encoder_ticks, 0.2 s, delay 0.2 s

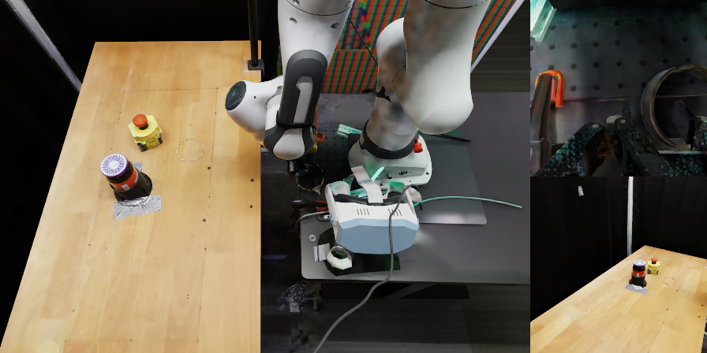R joints 16 8 -11 -166 4 142 2, 179 13 22, -53 -4 -85, 1 100 -6, 44. Camera 266 491 865, 3 -45 -89, -100 -6 0
2235,2138,1920,162,2089,3660,2073,44

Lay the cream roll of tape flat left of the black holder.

2237,2142,1922,146,2086,3686,2073,5
